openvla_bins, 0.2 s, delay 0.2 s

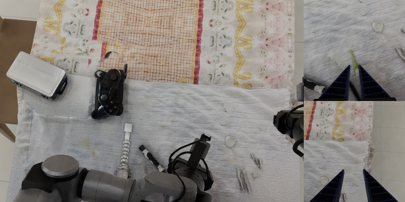R 366 34 991, 0 -28 96, 100 1 0, 43. L 123 180 1053, 26 -20 94, 91 39 -17, 20. Camera 1104, 0 -29 -96

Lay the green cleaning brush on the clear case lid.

128 128 128 128 128 128 110 129 126 133 127 127 129 38
